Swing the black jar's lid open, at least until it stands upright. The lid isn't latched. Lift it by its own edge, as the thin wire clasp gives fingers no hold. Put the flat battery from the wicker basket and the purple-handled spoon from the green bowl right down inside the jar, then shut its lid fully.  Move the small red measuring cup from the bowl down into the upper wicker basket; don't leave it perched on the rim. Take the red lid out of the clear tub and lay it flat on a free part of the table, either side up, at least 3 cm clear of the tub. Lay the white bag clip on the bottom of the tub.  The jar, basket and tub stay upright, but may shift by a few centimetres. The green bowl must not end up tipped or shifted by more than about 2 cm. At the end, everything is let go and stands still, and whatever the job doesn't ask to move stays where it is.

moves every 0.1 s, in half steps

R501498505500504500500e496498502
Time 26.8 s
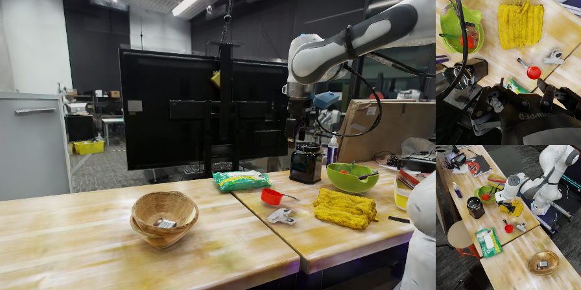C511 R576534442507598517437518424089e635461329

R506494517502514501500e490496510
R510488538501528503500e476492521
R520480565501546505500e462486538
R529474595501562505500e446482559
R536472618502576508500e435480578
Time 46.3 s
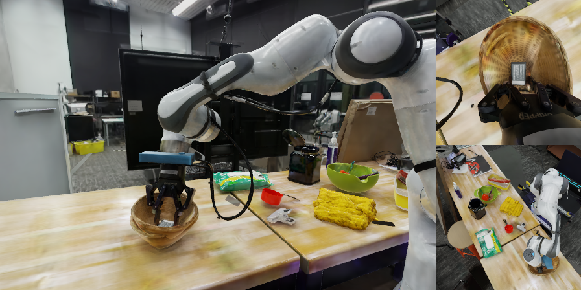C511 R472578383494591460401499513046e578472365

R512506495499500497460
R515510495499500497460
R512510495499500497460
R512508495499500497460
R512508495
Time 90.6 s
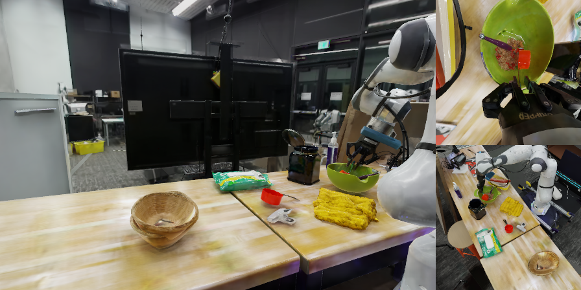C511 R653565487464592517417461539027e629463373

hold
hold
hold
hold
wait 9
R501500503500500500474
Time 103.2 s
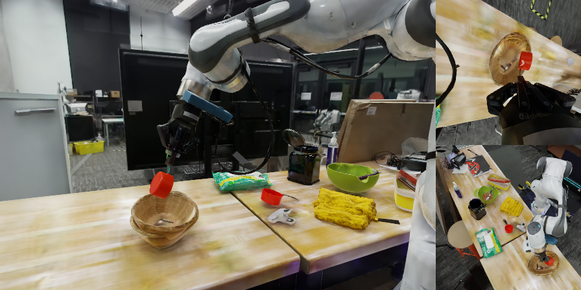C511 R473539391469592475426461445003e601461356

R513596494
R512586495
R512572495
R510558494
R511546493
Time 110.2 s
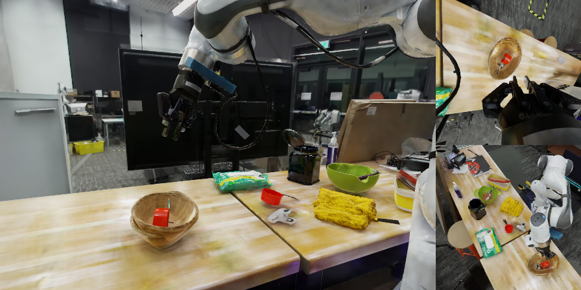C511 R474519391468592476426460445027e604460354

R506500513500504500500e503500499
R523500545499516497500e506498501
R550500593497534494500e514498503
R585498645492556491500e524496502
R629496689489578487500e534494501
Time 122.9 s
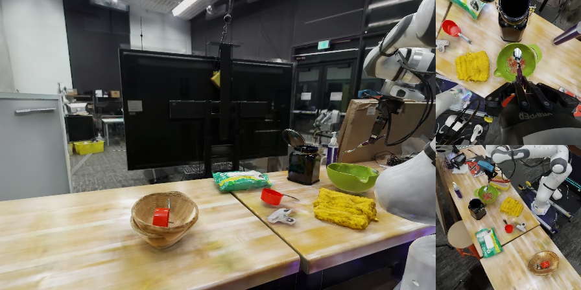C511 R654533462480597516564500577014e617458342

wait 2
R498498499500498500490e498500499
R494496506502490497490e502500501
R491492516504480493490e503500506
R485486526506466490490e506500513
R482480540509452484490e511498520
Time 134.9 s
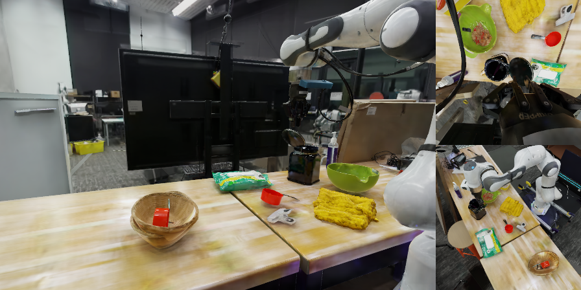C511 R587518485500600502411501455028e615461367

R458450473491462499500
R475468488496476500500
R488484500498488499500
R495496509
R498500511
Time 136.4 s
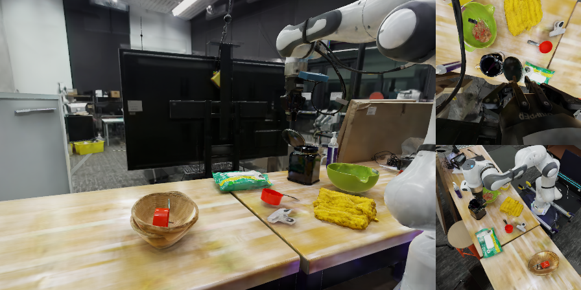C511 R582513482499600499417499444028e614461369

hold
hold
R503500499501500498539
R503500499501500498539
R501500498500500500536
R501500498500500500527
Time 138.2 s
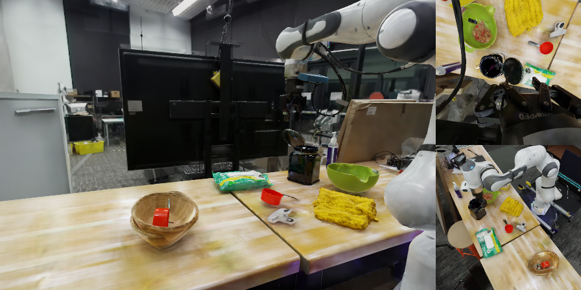C511 R583516482500600498417499444067e614461369

R502582501
R502580501
R503574499
R516546509
R531520518
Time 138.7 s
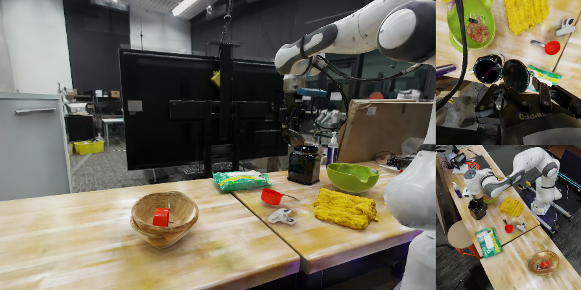C511 R583528483501600497417499444067e614461369

R548492530
R556478539502498504500
R560474548500498507500
R564478553497500510500
R561494554493500512500
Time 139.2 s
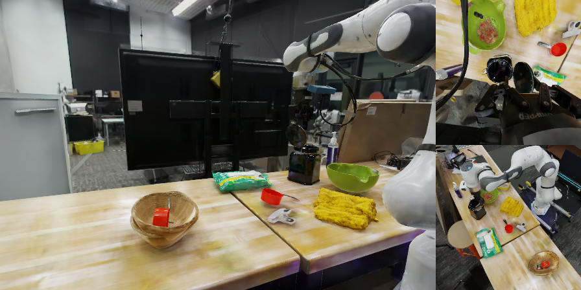C511 R595524488500600498418499443067e616462371

R552508555491500516500
R539526552489500519500
R532538548488500521500
R527546545488500521500
R524548543489500519500
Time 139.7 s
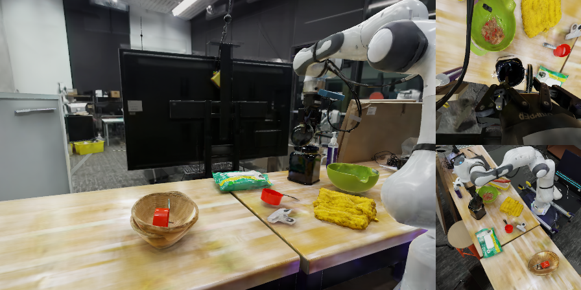C511 R606530494492599492418489444067e619465380

R518546538494500515500
R512542535496500511500
R506534529499500509500
R502528529502500508500
R497520529502502508500
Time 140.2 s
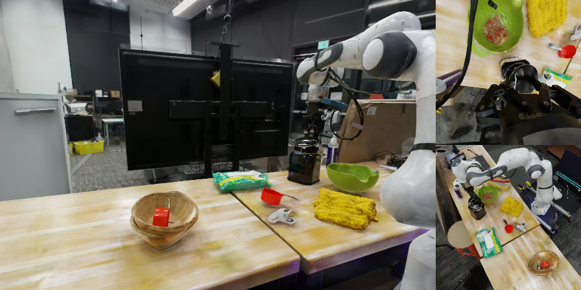C511 R611538497489599488419484444067e620468386

R499514530505502507500
R501504531505502507500
R503494532505502507500
R499462530505502507500
R495436525503502506500
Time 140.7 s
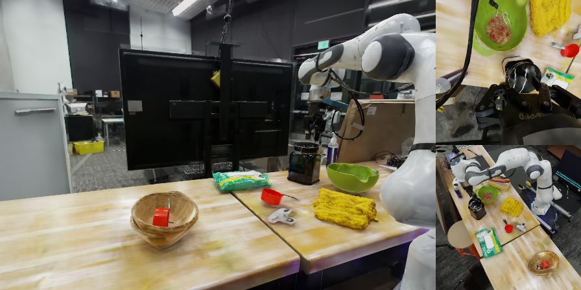C511 R613538499489599489418485444067e621469387

R492418518500500507500
R488412516500500507500
R487442518500502507500
R489472519500502507500
R487496518499502506500
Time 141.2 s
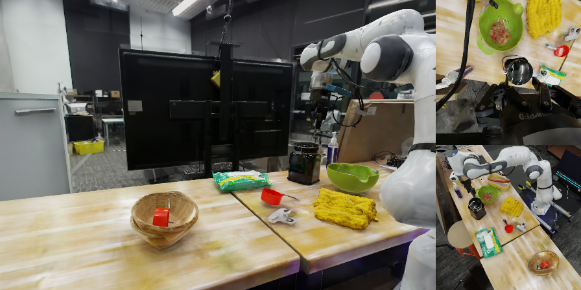C511 R613524500489599490419485443067e621469388

R488506516499504506500
R487506515499504506500
R488502514499504506500
R490500510499502506500
R493498508
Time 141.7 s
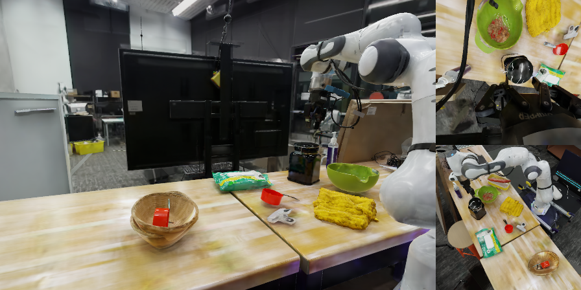C511 R612525502486598490419483444067e621471390

R495498504
hold
hold
hold
hold
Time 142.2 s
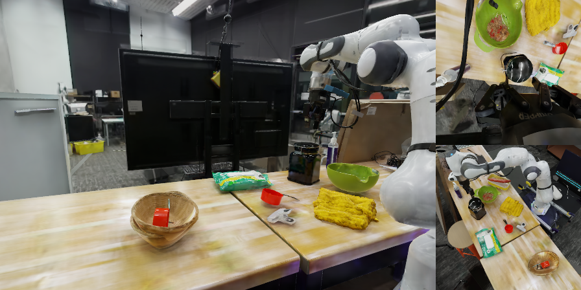C511 R612524502486598489419482444067e621471391

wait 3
R504504493499502497500e499496495
R508514482495508493500e497492489
R519526463489516482500e496486479
R533542438484524472500e492480466
R549554415479530460500e491472451
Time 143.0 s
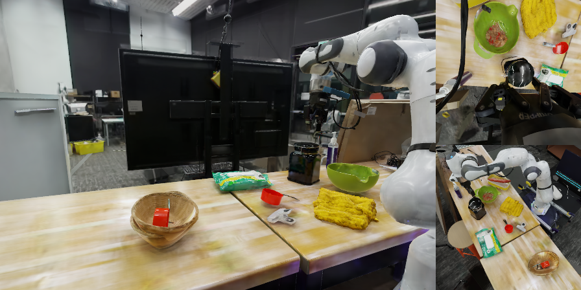C511 R614528499491598484413485453067e621471391

R561560390478536450500e488462436
R573560369478540441500e488456420
R584558350480542435500e488452408
R591554338483542428500e490452397
R597550330488540424500e493452392
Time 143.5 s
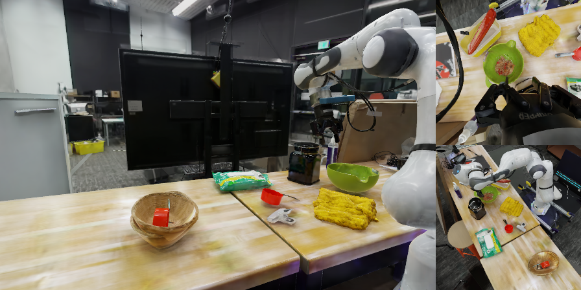C511 R626538481517594469403510477067e619467384

R598544328495536421500e496456387
R599536331499532421500e498460386
R595528338504526421500e500464387
R591520349508520426500e503468391
R585514364512514431500e505474395
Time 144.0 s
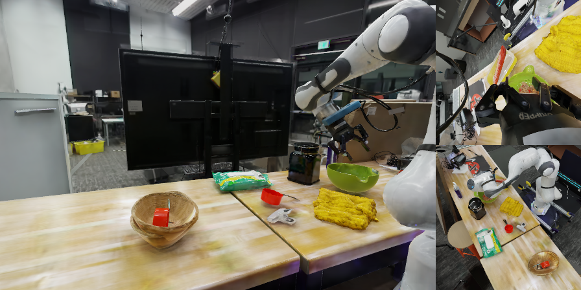C511 R643545455549575457416555499067e618461370

R576510380514508439500e506478402
R565506399514502448500e507482412
R550504420514498460500e507486423
R536502445511494472500e506490437
R523500465508492482500e505492452
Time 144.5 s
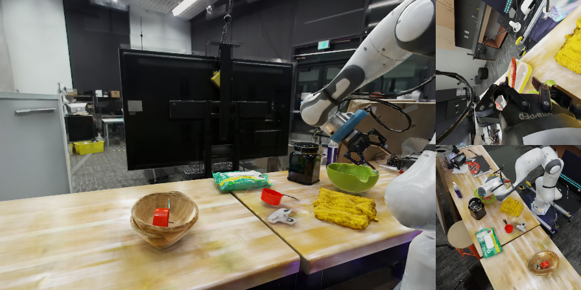C511 R653546438568559456438578509067e618459360

R516500479506492490500
R513500489506490494500
R511500493505490496500
R510500494505490496500
R510502494504490498500
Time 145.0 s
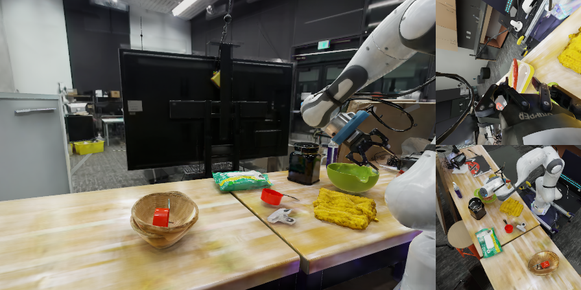C511 R654546437570558457440579509067e619459358

R507502495504492498500
R505502496503494499500
hold
hold
hold
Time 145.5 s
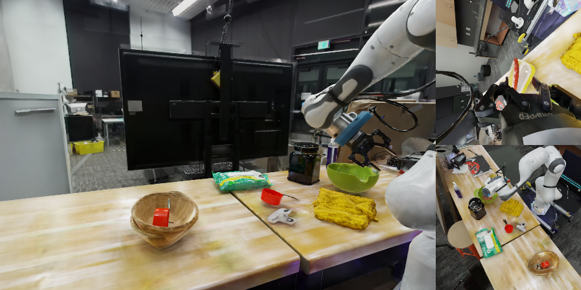C511 R655546436571558460440580509067e619458355

hold
R500500504
R500500504
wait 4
R500500504
hold
R500500504
R500500504
hold
hold
hold
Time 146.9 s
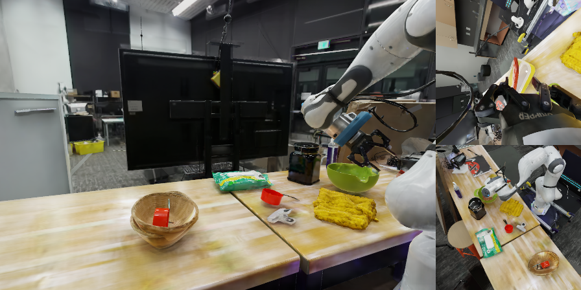C511 R655546436571558460440580509067e619458355

hold
hold
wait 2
R518510485498502499468
R535522476498502499468
R533522475498500499470
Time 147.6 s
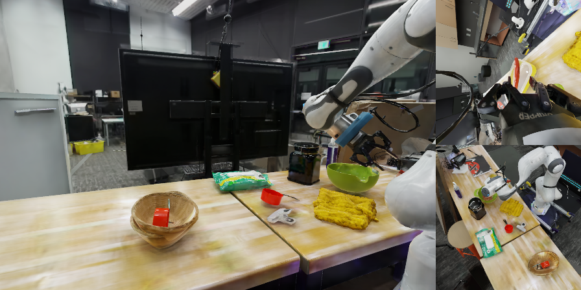C511 R656547436571557459441580509054e619458356

R537530473500500500481
R534532473501498503491
R534532473
R531530474
R526524475
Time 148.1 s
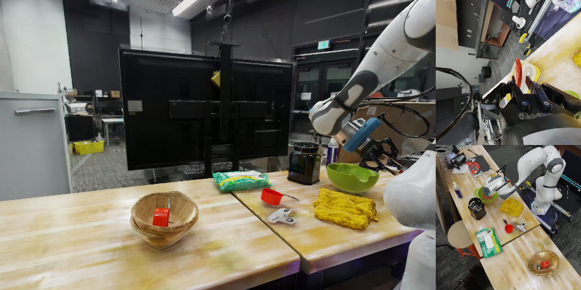C511 R663552433571556458441580508035e620458356

R520520477
R517516478
R516516479
R517516478
R517516478
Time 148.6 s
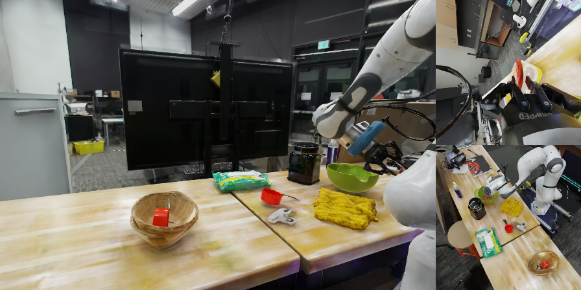C511 R665554431571556458441580508035e620458355

R514512480
R510510483
R506506485
R503506486
R503506486
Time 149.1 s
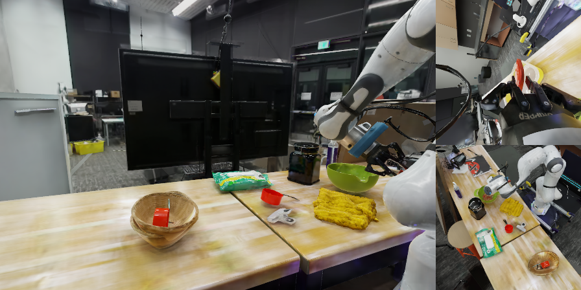C511 R667555431571556458441580508035e621458355

R503506486
R502504488
R501502491
R499500495
hold
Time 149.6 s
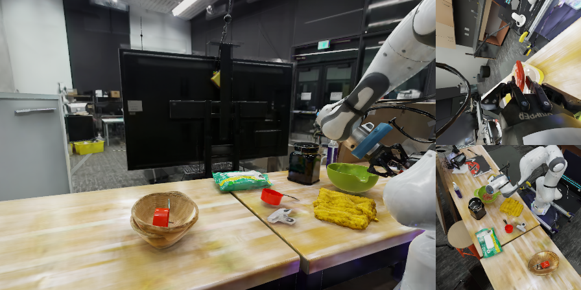C511 R667555429571558459440579509035e621458351

hold
hold
hold
hold
hold
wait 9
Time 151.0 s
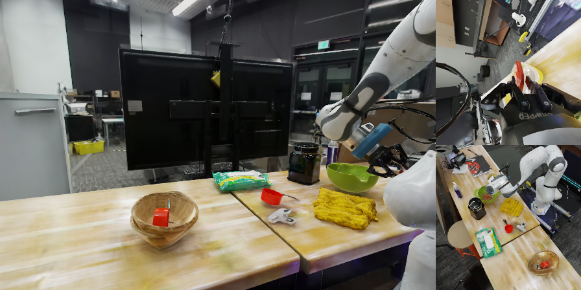C511 R667556429571558460440579508035e621458351

R501498503
R501498503
hold
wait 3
R501498498498500499466
R501498498498500499466
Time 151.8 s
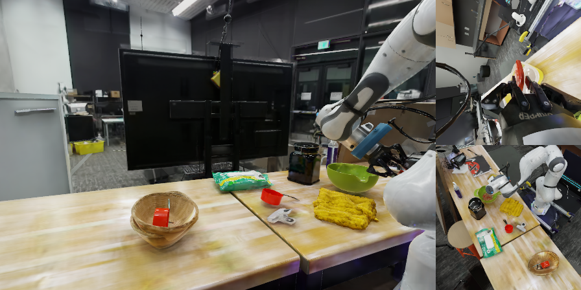C511 R667556429571558460440579509027e621458352

R501498498498500499468
R499498497498500499479
R498498499500500500488
R499498497500500500488
R498498499500500500488
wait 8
R500464500
R500428500
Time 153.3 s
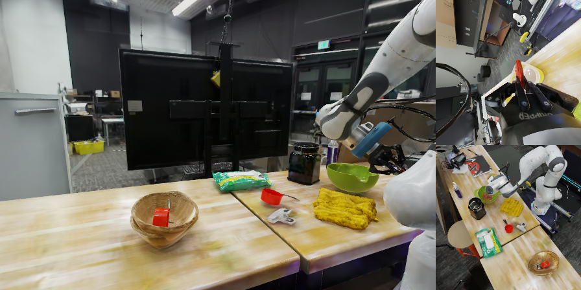C511 R667554429571557459440580508013e621458351

R498386499
R497360498
R495348497
R495346497
R495348497
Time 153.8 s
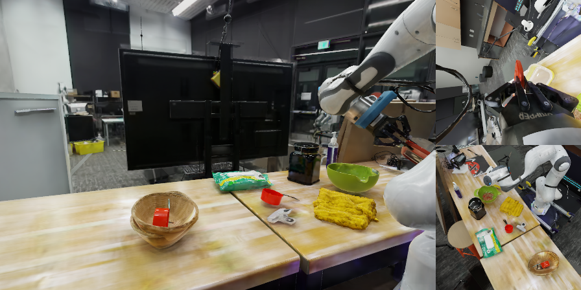C511 R667527429571557459441580508013e621458343

R496350500
R496350502
R499348506
R498364508
R498380511
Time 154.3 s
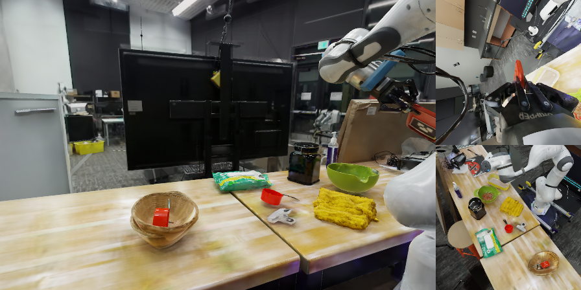C511 R667499428570558459440579509013e621458339

R498424511
R500460512
R500486512
R502498513
R502500513
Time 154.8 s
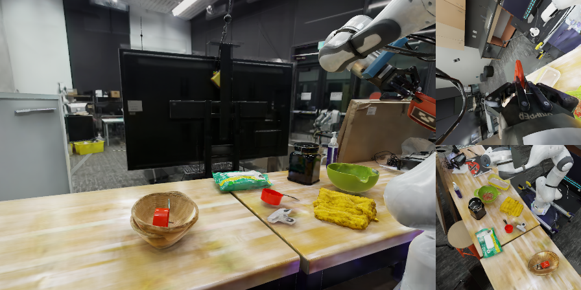C511 R667492428570559460439579509013e621458339

R500500512
R500498507
R501498503
hold
R502498497
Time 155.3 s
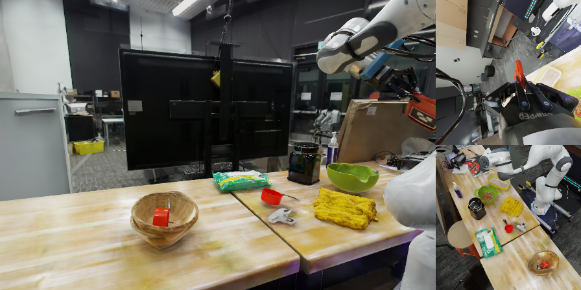C511 R666492430571558460440580508013e621458341

R502498497
hold
hold
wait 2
R497504505501498498490e501500498
R489510524504490498490e501500498
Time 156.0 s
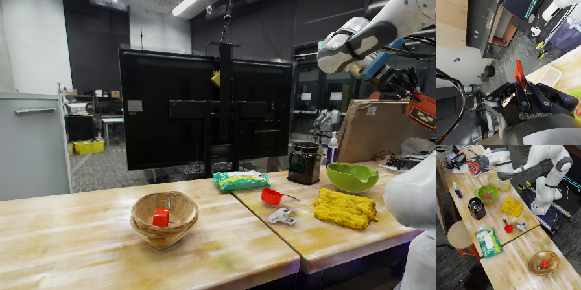C511 R666491430571558460440580508013e621458341

R473520551506478494490e503500499
R453534586512462491490e505500499
R427548615516448488490e508500498
R395564636519436488490e511500497
R359574645523426488490e514500496
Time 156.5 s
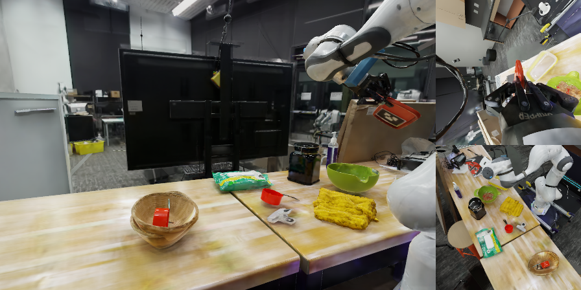C511 R654496448582556485443582497013e621458342

R320586646526416492490e515500495
R281594637527408497490e517500494
R244604613527402502490e517502494
R313578565520430502490e517502491
R291586539517428507490e518502492
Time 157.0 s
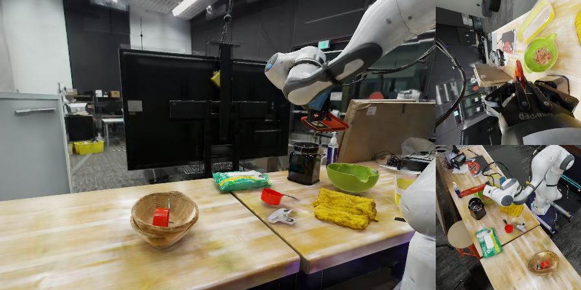C511 R613510471576552539453585478013e622458343

R256596519514418512490e519502495
R310578506512436511490e517502494
R281592471508428514490e519502495
R254604439503418518490e521502496
R311584444503436515490e519502495
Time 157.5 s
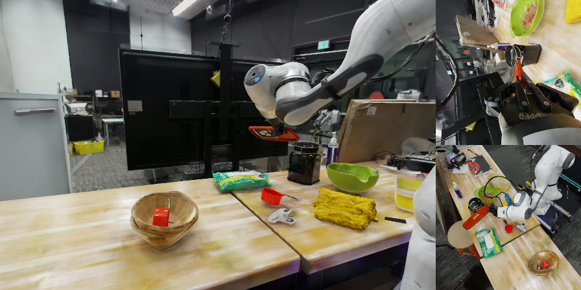C511 R569525471545553572464584460013e623458343

R300592406499432518490e521502496
R292600376495426520490e522502499
R277610338490418522490e523502500
R349586365490444517490e522502499
R375580357488448516490e522502499
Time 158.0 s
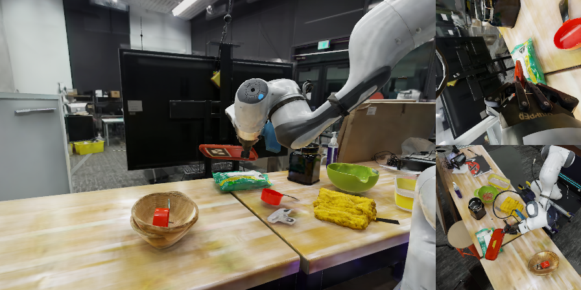C511 R531541449505558582481581444013e624458344

R389576356487448515490e522502499
R397574346484448516490e521502500
R420566357485458514490e521502500
R453548393489472512490e521502500
R480530435491484511490e520502498
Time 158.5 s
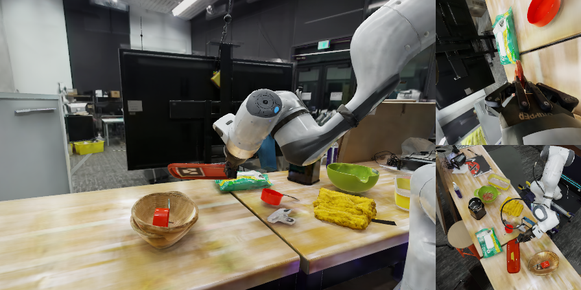C511 R513551428481562576495577436013e624458344

R498516464492494509490
R505510480492498509490
R507508483492500509490
R507508483492500509490
R507508483492500509490
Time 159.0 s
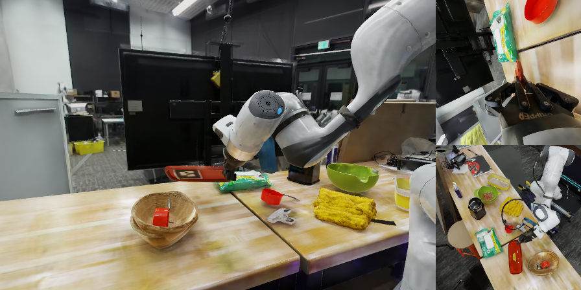C511 R512552425478563575496576435013e625458344

R509506484495500509490
R507504488497500505490
R505502491
R500500496
hold
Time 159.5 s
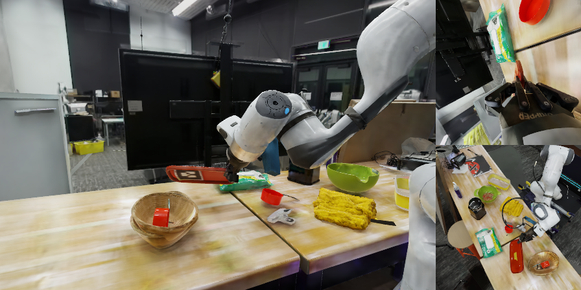C511 R513553423476564573494574433013e627458344

hold
R498500503
R498502503
hold
hold
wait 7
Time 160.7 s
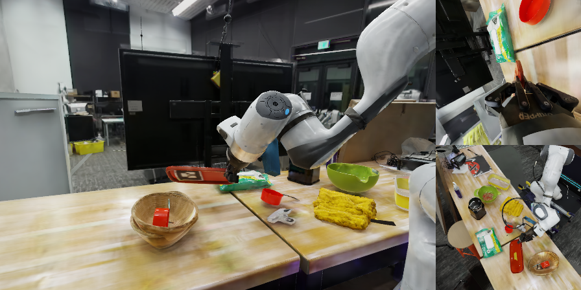C511 R513553423476564573494574433013e627458344

hold
R496498502
R496496502
R496496502
R497496501
R499498502
hold
R500522500
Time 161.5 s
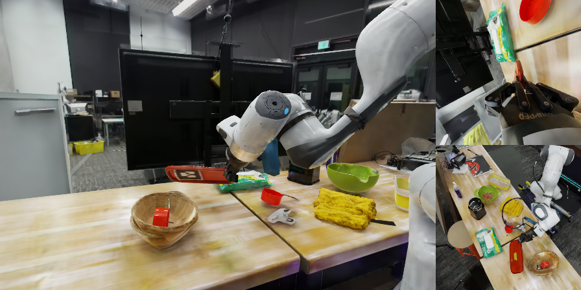C511 R513553423476564573494574434013e626458344

R500542500
R500542500
R500548500
R501544498
R501540498
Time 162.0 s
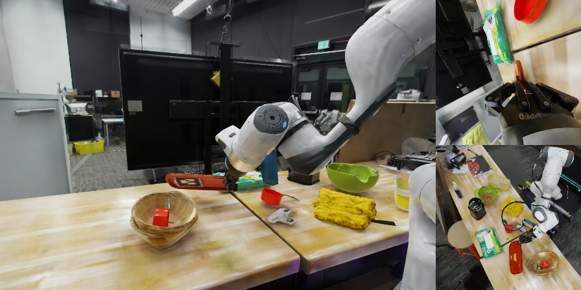C511 R513560424477563574494575434013e622458347

R501534498
R501524498
R501518498
R499516497
R499518497
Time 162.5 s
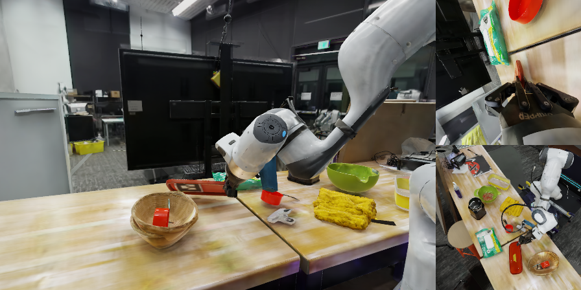C511 R513565424477563574494575434013e619458348

R500520496
R500520496
R499514497
R499508497
R499504497
